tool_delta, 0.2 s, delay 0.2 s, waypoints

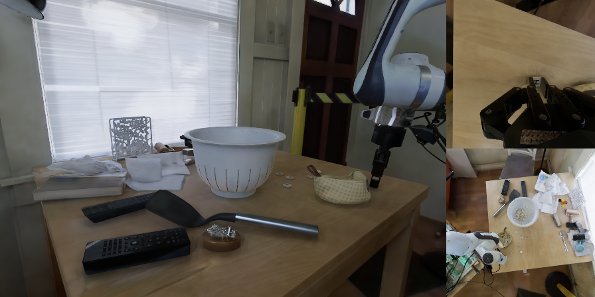R 437 260 708, -8 99 6, -56 1 -83, 17. Camera 275, 0 23 97, 100 -1 0

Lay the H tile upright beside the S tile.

R489499467501500515483
